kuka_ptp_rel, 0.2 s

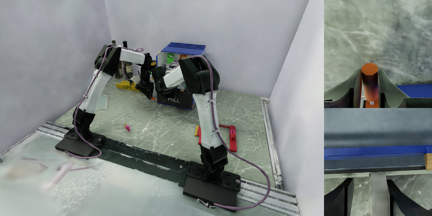R joints 49 115 75 -3 45 28, 403 -12 98, 87 -9 -48, -5 -100 8, 28. L joints -20 132 108 -67 -9 -109, 429 153 37, 5 14 -99, 100 -1 5, 14. Camera -447 -266 627, 77 29 -58, 35 -94 0

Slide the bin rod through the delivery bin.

R: PTP_REL {A1 0.01, A2 0.05, A3 0.01, A4 0.05, A5 0.02, A6 0.01}
R: GRIP(27.1)
L: PTP_REL {A1 -0.02, A2 -0.06, A3 -0.12, A4 0.05, A5 0.00, A6 -0.01}
L: GRIP(0.0)
